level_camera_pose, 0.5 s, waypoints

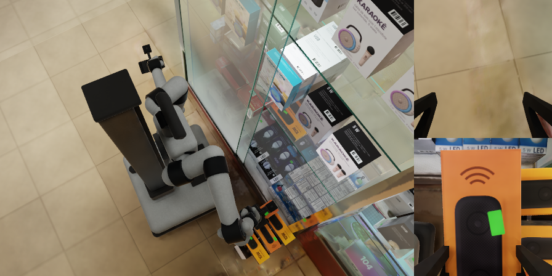R 257 1731 224, 34 91 22, 53 0 -85, 55. L -318 1753 1076, -19 82 54, 94 0 33, 89. Base. Camera 1554, 0 94 34, 100 0 0
R564933306534591522553500415055 L420938519481582554594500533089 B500500500

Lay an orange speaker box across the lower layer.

R564935305534592521552500415014 L421938519481582554594500533089
